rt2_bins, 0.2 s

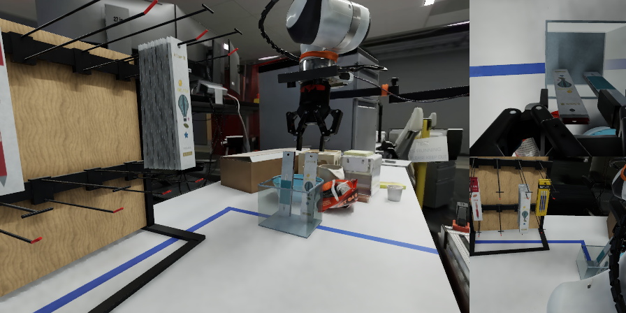R 360 -220 202, 1 18 -98, 100 -6 0, 53. Camera 191 398 267, 54 -83 -13, -84 -54 -2

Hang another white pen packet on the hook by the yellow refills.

0 128 127 124 128 128 128 99
